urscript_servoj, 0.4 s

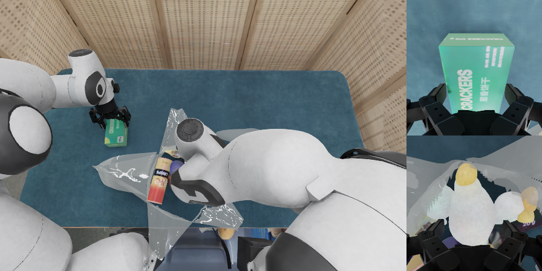R joints 31 16 10 -144 -8 160 38, 343 62 47, 0 0 -100, -58 -82 0, 85. L joints 32 29 -14 -121 12 128 -46, 465 400 40, -33 -6 -94, 16 -99 0, 85. Camera 139 16 881, 35 2 -94, 8 -100 1
servoj([0.5409, 0.2814, 0.1772, -2.5124, -0.1402, 2.7881, 0.6680]) # right
rq_move(0) # right
servoj([0.5499, 0.5021, -0.2506, -2.1052, 0.2147, 2.2352, -0.8027]) # left
rq_move(0) # left

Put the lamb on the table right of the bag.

servoj([0.5509, 0.3293, 0.1637, -2.4819, -0.1572, 2.8045, 0.6795]) # right
rq_move(120) # right
servoj([0.5518, 0.4947, -0.2514, -2.1113, 0.2128, 2.2328, -0.7995]) # left
